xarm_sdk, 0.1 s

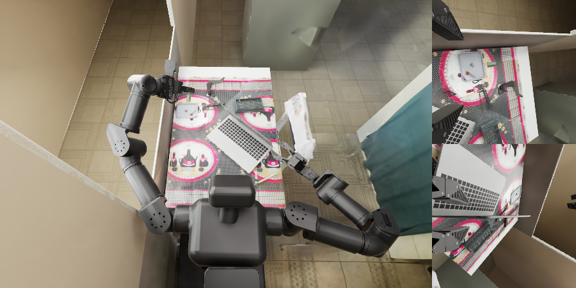R 415 -280 193, 76 54 -37, 66 -61 44, 42. L 673 232 346, 56 -10 -83, -17 -99 0, 108. Camera -130 46 1295, 45 0 -89, 1 -100 1
right.set_servo_cartesian([414.8, -280.3, 193.5, 129.9, -54.7, 91.2])
right.set_gripper_position(334)
left.set_servo_cartesian([672.6, 231.8, 346.1, 179.9, -34.4, -9.8])
left.set_gripper_position(850)

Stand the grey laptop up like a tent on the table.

right.set_servo_cartesian([426.3, -289.3, 161.6, 122.0, -59.0, 100.8])
right.set_gripper_position(335)
left.set_servo_cartesian([672.6, 231.9, 345.9, 179.9, -34.4, -9.8])
